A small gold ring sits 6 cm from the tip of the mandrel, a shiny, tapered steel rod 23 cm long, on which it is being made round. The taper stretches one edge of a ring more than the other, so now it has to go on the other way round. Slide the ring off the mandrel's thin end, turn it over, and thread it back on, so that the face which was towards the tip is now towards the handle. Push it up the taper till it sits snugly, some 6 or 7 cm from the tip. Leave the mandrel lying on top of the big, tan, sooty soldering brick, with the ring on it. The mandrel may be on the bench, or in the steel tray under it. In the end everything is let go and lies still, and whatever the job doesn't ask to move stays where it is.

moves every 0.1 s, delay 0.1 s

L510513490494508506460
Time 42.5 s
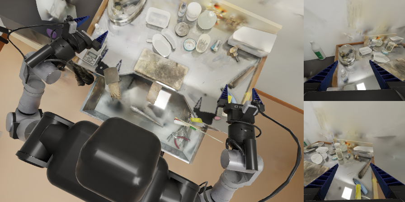C584 R581693286515524596599498485104e550707167 L439696353563526574577497436104e364703252

L520525480489517512460
L524532472487520516460
L525535467486521518473
L525534461487521519485
L524532459489520519495
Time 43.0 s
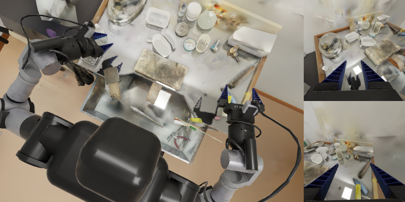C584 R581693286515524596599498485104e550707167 L450710339571555543553498415046e359691265

L523531455490519518500
L522529455491518517500
L521529453492518517500
L520528452493518516500
L519528452495517515500
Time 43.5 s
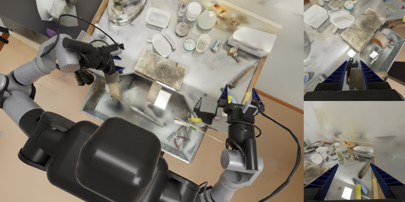C584 R581693286515524596599498485104e550707167 L461727316557582509524494403044e366683283

L519528452496517515500
L517529451497518514500
L516529451498518513500
L513531451499518513500
L512531452501518512500
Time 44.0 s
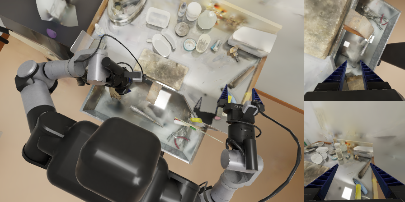C584 R581693286515524596599498485104e550707167 L469742291533594490495491401044e386689294

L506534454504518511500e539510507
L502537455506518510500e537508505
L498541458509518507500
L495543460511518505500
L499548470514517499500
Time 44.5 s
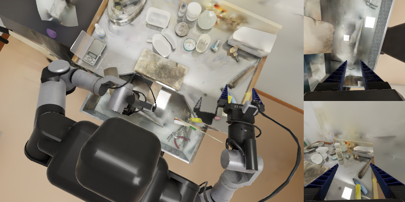C584 R581693286515524596599498485104e550707167 L472762270514599495466500406044e404697295

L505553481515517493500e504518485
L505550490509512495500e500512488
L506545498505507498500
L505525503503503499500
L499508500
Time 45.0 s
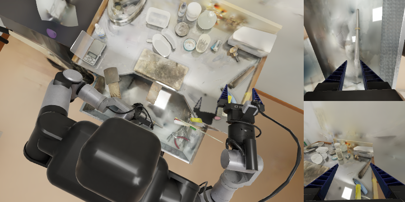C584 R581693286515524596599498485104e550707167 L475785264523597510448521417044e407705288

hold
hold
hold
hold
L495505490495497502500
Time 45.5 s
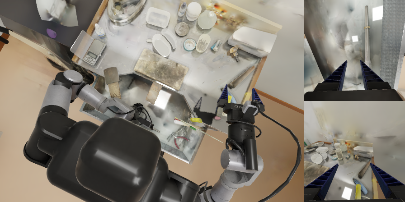C584 R581693286515524596599498485104e550707167 L475786264522597510448521417044e407706288

L490510480490494505500
L488513476488493507500
L490514478489493506500
L495518486493495504500
L499522492496498502500
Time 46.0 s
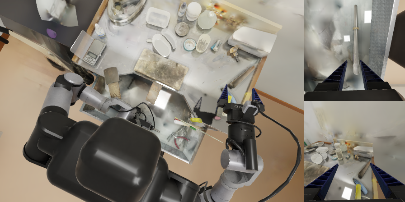C584 R581693286515524596599498485104e550707167 L471792255514599496455503411044e407708285

L500519496
L499514497
L500507498
L499503499
L500500499
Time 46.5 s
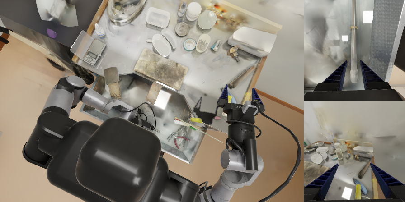C584 R581693286515524596599498485104e550707167 L471798254513599494456500410044e408710283

hold
hold
R500500500500500500460 L500500499500500500460
R500500500500500500460 L500500499500500500460
R500500500500500500460 L499500499500500500471
R500500500500500500471 L499500499500500500481
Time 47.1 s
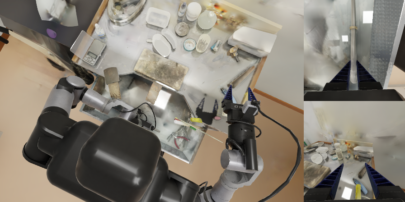C584 R581693286515524596599498485064e550707167 L471798254513599494456500410020e408710283

R500500500500500500484 L500500500500500500481
R500500500500500500495 L500500500500500500481
hold
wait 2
L498478501
L497457502499500500490
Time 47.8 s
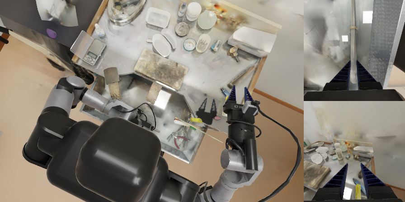C584 R581693286515524596599498485043e550707167 L470797253512599494456500410020e407709284

L503440502494502498490
L504434501489503497490
L508432505485504494490
L512433507482505492490
L518434512484502488490e479476513
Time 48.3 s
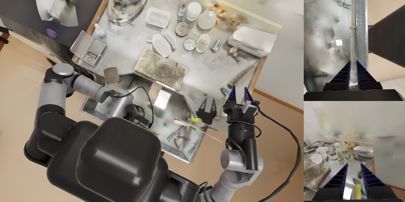C584 R581693286515524596599498485043e550707167 L470767253514595473451483415020e402698294

L522436515485499485490e478481507
L524440520488494485490
L527444529493489486490
L529451538498484487490
L530458547502479489490
